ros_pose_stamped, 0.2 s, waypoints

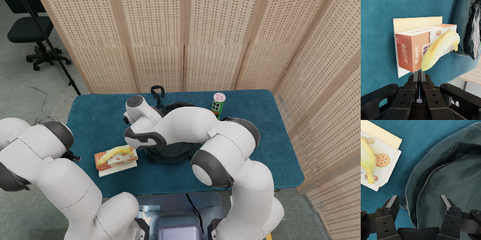R 438 180 158, 4 2 -100, 73 -69 1, 52. L 328 525 132, 9 -77 -63, 20 -61 77, 1. Camera -106 -11 1138, 56 0 -83, 0 -100 0
right_pose: {position: {x: 0.4380, y: 0.1801, z: 0.1577}, orientation: {x: -0.918, y: -0.395, z: -0.023, w: 0.002}}
right_gripper: {position: 0.0523}
left_pose: {position: {x: 0.3279, y: 0.5246, z: 0.1317}, orientation: {x: 0.896, y: 0.109, z: -0.005, w: 0.430}}
left_gripper: {position: 0.0015}

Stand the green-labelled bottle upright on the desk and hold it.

right_pose: {position: {x: 0.4359, y: 0.1111, z: 0.1625}, orientation: {x: -0.981, y: -0.187, z: -0.042, w: 0.010}}
right_gripper: {position: 0.0850}
left_pose: {position: {x: 0.3278, y: 0.5246, z: 0.1319}, orientation: {x: 0.896, y: 0.109, z: -0.004, w: 0.430}}
left_gripper: {position: 0.0005}
